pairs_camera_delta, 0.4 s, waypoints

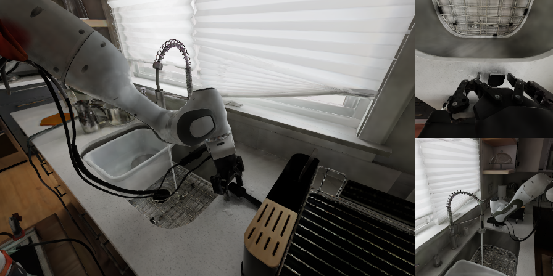R 89 180 598, 28 91 30, 63 -41 66, 74. Camera 479, -2 -85 -52

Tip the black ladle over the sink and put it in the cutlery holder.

position x=-5 y=-4 z=-7 rotation rx=-0.5 ry=+1.1 rz=-0.3 grip=+1
